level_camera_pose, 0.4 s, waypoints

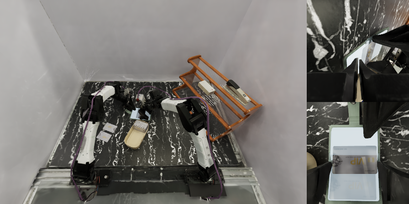R -76 788 522, -80 59 11, 15 1 99, 89. L -136 793 562, 77 64 -1, 64 -77 0, 0. Camera 812, 1 79 62, 100 -1 0
R481697380420559511515501599089 L466698390577564499564423500000

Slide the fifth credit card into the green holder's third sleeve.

R481697381420559512515500599080 L466699390576565499565424500000
